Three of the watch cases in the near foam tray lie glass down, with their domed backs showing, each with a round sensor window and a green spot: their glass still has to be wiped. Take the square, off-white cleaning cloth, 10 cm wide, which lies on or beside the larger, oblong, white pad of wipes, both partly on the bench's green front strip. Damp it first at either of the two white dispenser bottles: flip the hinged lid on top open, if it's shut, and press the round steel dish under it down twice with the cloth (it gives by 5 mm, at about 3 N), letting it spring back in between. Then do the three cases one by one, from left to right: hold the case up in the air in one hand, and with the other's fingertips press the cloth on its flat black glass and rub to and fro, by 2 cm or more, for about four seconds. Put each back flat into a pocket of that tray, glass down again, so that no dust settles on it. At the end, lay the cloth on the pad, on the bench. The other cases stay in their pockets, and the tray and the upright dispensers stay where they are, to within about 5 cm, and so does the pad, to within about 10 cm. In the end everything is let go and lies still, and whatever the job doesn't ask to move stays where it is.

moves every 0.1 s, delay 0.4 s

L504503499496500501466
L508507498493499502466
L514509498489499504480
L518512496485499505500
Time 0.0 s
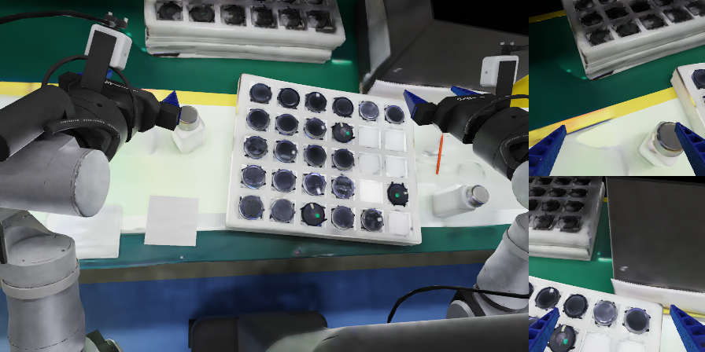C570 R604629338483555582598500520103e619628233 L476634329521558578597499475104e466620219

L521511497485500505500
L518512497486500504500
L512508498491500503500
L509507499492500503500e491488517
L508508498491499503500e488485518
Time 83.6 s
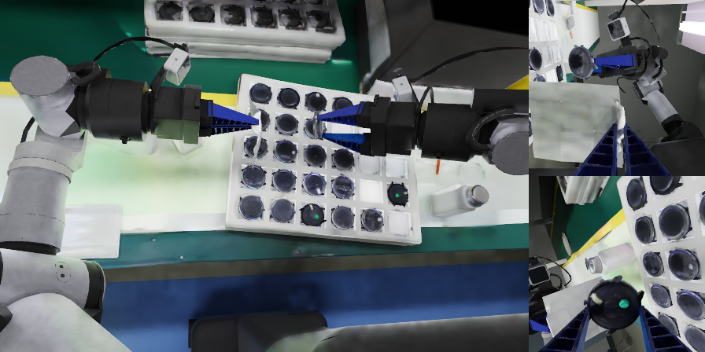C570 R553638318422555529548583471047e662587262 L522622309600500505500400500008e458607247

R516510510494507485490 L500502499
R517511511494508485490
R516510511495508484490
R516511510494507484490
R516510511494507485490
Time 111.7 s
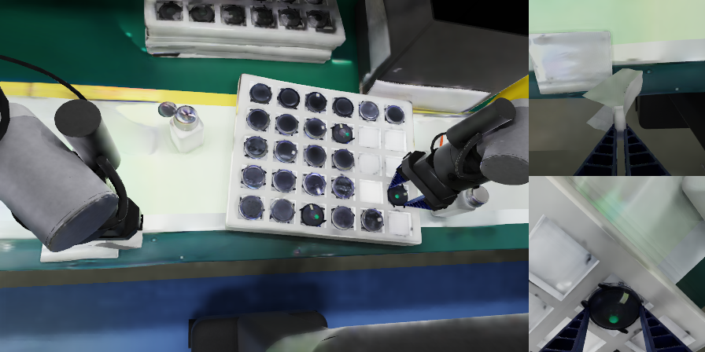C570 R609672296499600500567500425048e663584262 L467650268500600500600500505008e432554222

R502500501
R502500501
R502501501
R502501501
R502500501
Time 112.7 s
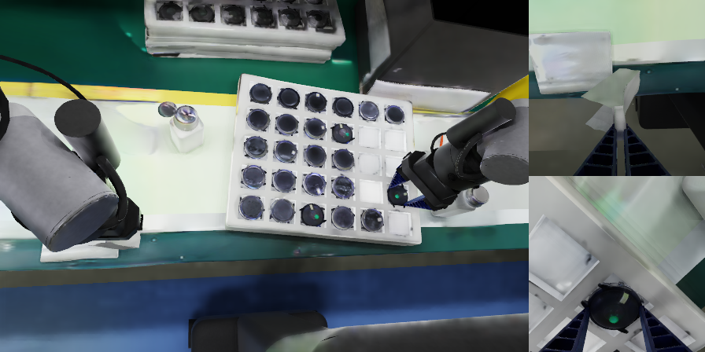C570 R609672296499600500567500425048e663584262 L467650268500600500600500505008e432554222

R502500501
R502500501
R502500501
R502500501
hold
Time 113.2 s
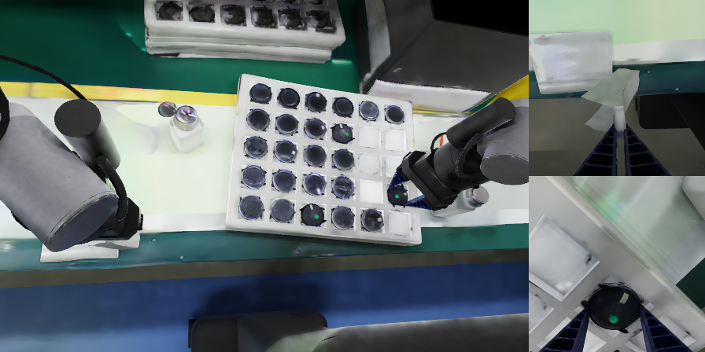C570 R609672296499600500567500425048e663584262 L467650268500600500600500505008e432554222

hold
hold
hold
hold
hold
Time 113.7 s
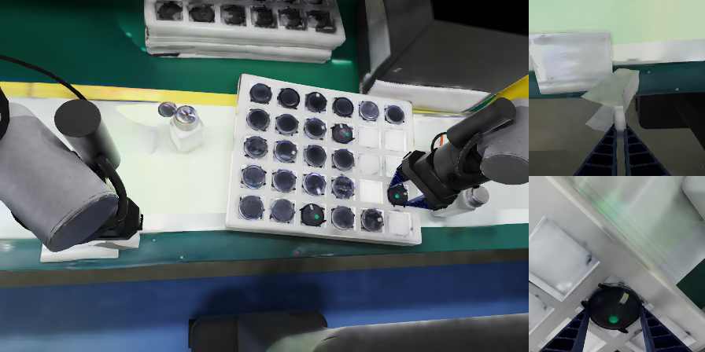C570 R610672296499600500566500425048e663584262 L467650268500600500600500505008e432554222

hold
hold
hold
hold
hold
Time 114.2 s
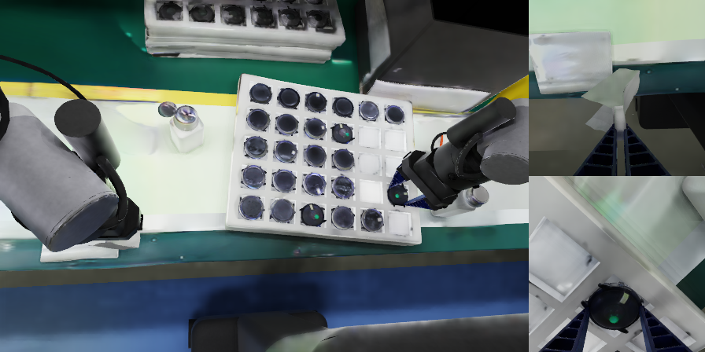C570 R610672296499600500566500425048e663584262 L467650268500600500600500505008e432554222

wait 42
R500500500500500500514 L493508499
R500500499500500500505 L486515499
R499498501 L476514498
R501496502 L469511498
R500495503 L474506499
R500488503 L475508500
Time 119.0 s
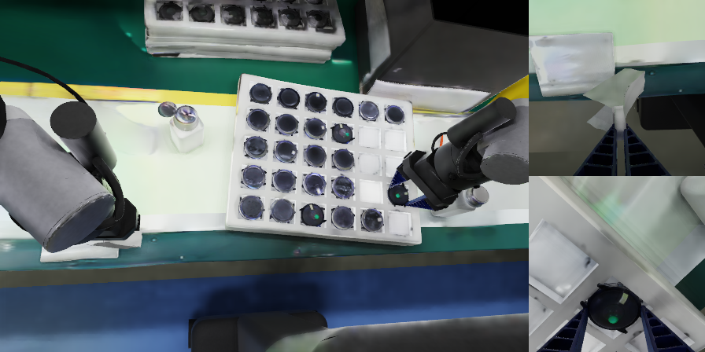C570 R610672296499600500566500425052e663584262 L465652268500600501600500505008e432554222

R500481503 L471511503
R498483504 L476510503
R501477503 L479514505
R505468502 L477520509
R504473505 L481517506
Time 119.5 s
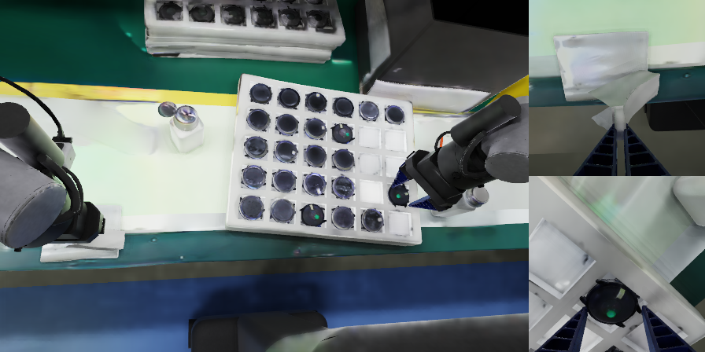C570 R611668296500600499566499425052e664582262 L449658268500600500600500504008e432552219

R505474504 L489516506
R507469502 L491518507
R507469504 L493518506
R504479503e503492497 L495512504
R503483503e503495497 L497512504
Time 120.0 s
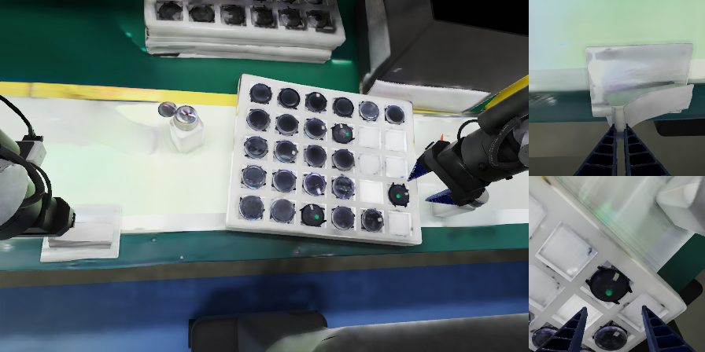C570 R614656295500600498566499425052e667575261 L439666271500600500600500505008e432561218

R502484501 L497514504
R503485502 L499514503
R501488502 L499511502
R499493502 L500509502
R498497502 L500508501
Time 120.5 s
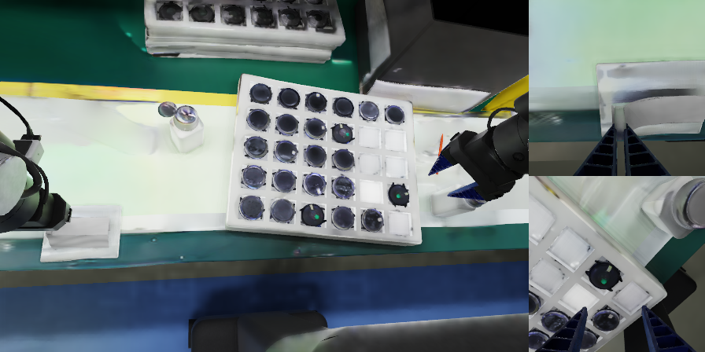C570 R617646296500600499566499425052e670569260 L436672273500600500600500505008e432570219

R498498502 L501507501
R498498502 L501506500
R498498502 L501506500
L501507501
L502506501
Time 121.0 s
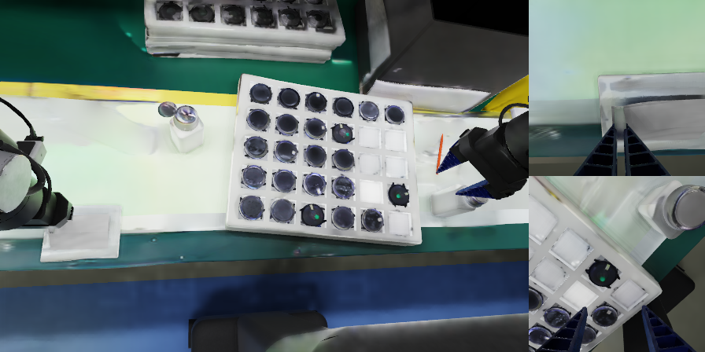C570 R618643296500600499566499425052e670567259 L435677275500600500600500505008e433575221

L502503500500499500520
L501501499500500500520
L502501499500500499515
L502501499
hold
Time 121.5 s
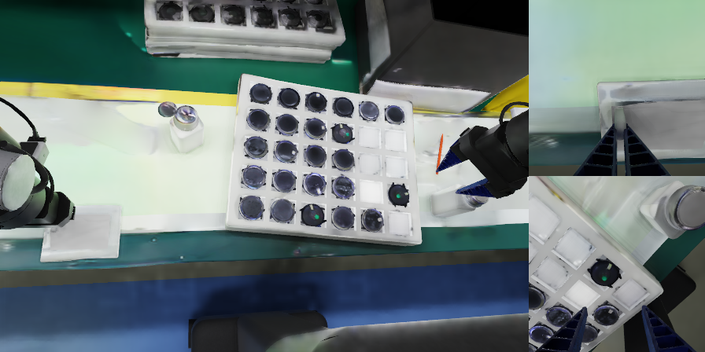C570 R618642296500600500566500425052e670567259 L435680276500600500600500506011e434577221

hold
hold
hold
hold
hold
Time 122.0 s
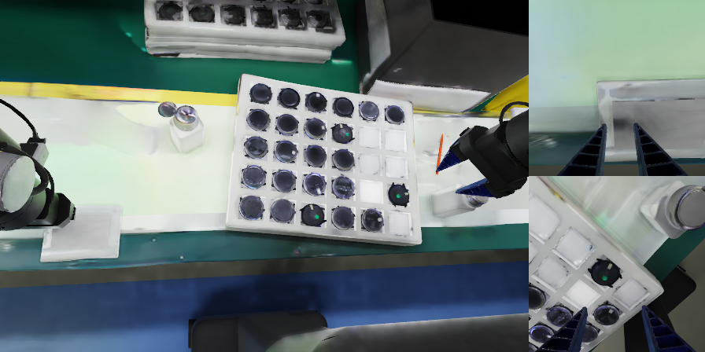C570 R618642296500600500566500425052e670567259 L435680275500600500600500506028e434576221

hold
L500489501
L500478501
L499466504
L500461505
L499454509
L499450510
L499460509
L499471507e500487502
L499486502e500497501
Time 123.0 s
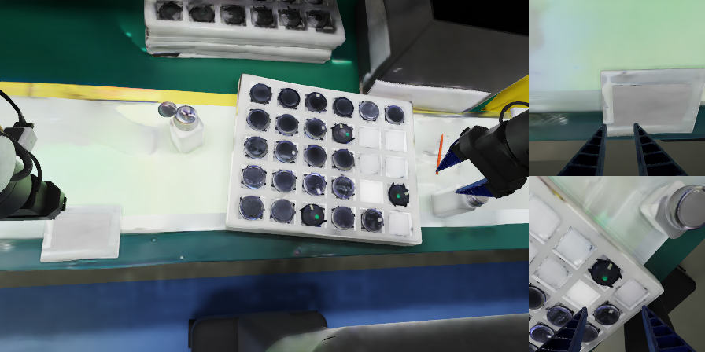C570 R618642296500600500566500425052e670567259 L436663277501600500600499506028e432566221

L500495501
L500500498
hold
hold
hold
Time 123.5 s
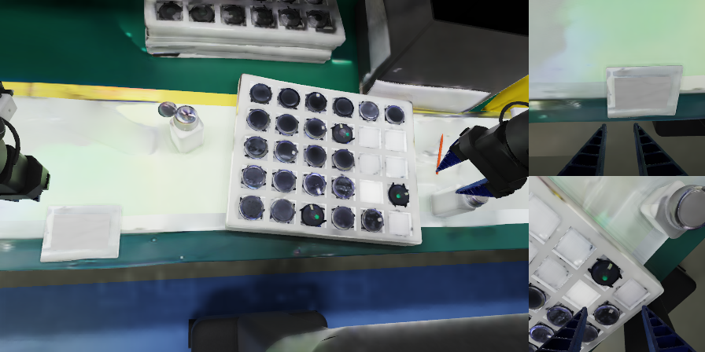C570 R618642296500600500566500425052e670567259 L435650280501600501600499506028e432558222

hold
hold
hold
hold
hold
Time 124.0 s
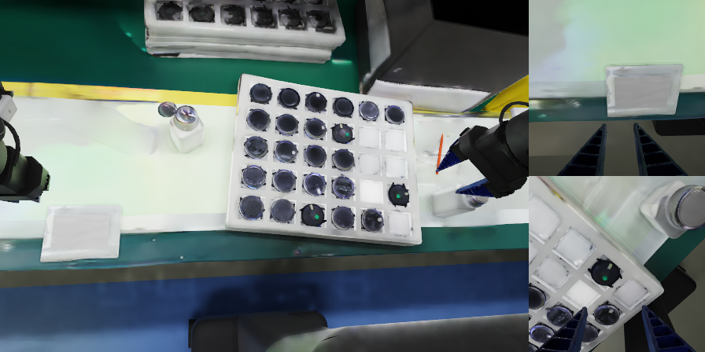C570 R618642296500600500566500425052e670567259 L435650280501600501600499506028e432557222

hold
hold
hold
hold
hold
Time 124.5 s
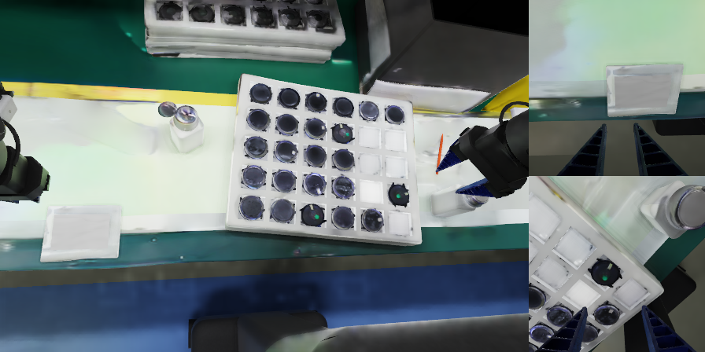C570 R618642296500600500566500425052e670567259 L435650280500600501600500506028e432557222

hold
hold
hold
hold
hold
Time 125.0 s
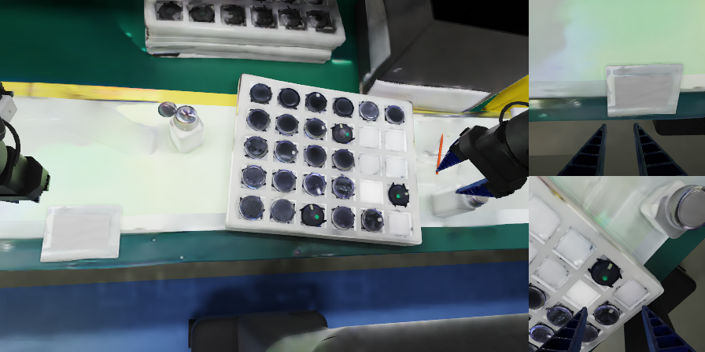C570 R618642296500600500566500425052e670567259 L435650280500600501600500506028e432557222

done
